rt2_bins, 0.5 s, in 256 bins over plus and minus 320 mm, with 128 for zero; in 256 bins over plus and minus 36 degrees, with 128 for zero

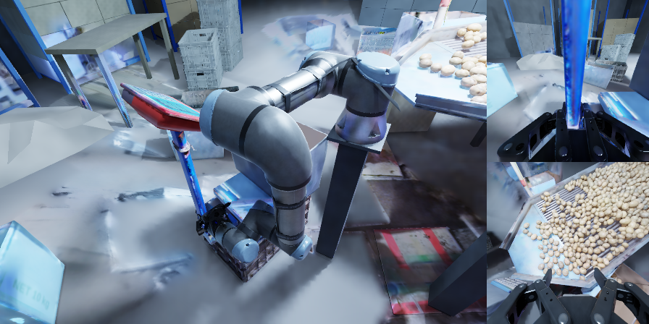R 379 -299 419, 47 1 -88, 4 -100 1, 88. L -366 687 -305, 29 89 -34, 95 -31 0, 29. Camera -751 167 503, 60 45 -66, 54 -84 -8

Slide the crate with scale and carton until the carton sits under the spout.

0 128 128 128 128 128 128 0 132 136 128 128 128 119 254
